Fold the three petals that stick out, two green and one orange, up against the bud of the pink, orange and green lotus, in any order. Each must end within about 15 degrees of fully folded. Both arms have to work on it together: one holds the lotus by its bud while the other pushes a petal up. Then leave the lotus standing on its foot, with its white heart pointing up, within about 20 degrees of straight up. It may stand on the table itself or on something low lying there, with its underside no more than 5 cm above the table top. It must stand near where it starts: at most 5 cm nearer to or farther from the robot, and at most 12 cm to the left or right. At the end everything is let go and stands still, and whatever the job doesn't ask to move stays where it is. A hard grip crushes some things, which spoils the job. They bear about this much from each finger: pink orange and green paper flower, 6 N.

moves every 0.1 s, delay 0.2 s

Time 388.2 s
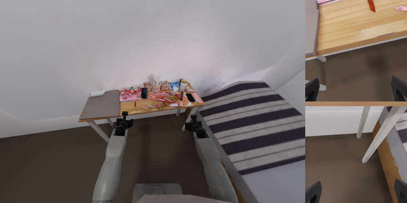C547 R586682359511563577599484499089e574649209 L438675365492558581599515499089e446649212 E500547

B517511491
B517511490
B517511490
B517511490
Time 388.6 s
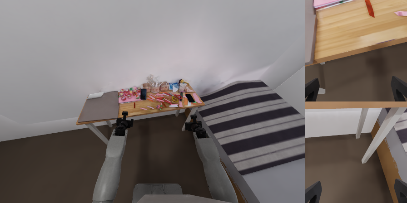C546 R589687359511563577599484499089e577653209 L440680365492558581599515499089e448653213 E500547

B517511491
B517512491
B517512491
B516512491
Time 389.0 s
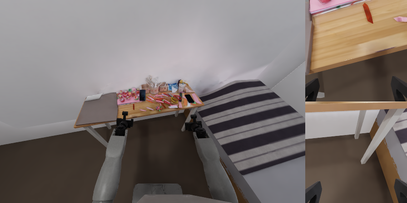C546 R587684356511563577599484499089e576650206 L439677362491558581599515500089e447650209 E500547

B516511491
B516511490
B517511490
B517511490
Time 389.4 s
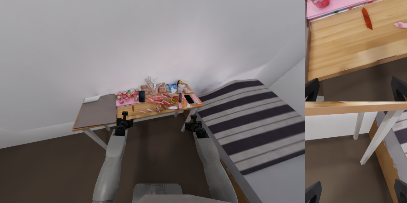C546 R591686360510563577599484500089e581653210 L442680364491558581599515501089e452653212 E500547

B517512491
B517512491
B517512491
B516511491
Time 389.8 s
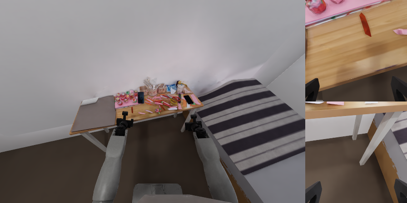C546 R589685362511563577599484499089e578652212 L441678367491558581599515500089e449651215 E500547

B516511490
B516511490
B517511491
B517511491
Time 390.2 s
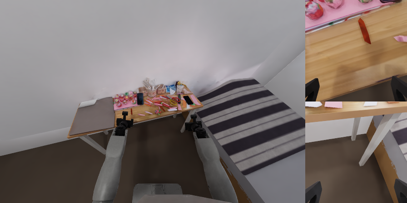C546 R590684359511563577599484499089e579651209 L442678364491558581599515500089e451651212 E500547

B517512491
B517512491
B517512490
B517512490
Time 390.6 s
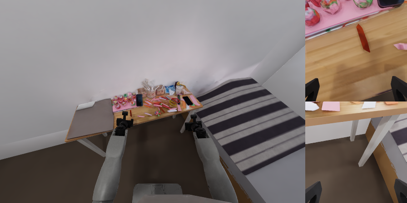C546 R591685360511563577599484499089e579652210 L443678366492558581599515499089e450652213 E500547

B516511490
B516511491
B516511491
B516511491
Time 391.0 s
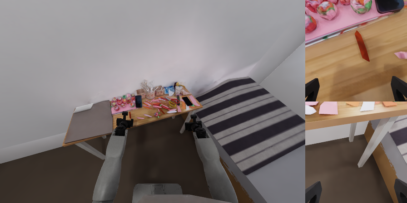C546 R588685358511563577599484499089e576652208 L439679365492558581599515499089e447652212 E500547

B517512491
B517512490
B517512491
B517512491
